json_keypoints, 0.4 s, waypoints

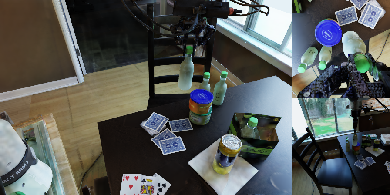R 590 30 306, -2 2 -100, -76 65 3, 25. Camera 172 -406 623, 37 66 -66, 85 -52 -4
{"arm": {"points": [592.2, 27.1, 425.6, 607.3, 15.2, 305.0, 572.9, 44.8, 306.3]}}

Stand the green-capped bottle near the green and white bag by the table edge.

{"arm": {"points": [584.2, 63.4, 333.9, 594.0, 57.1, 214.0, 578.7, 70.5, 213.8]}}
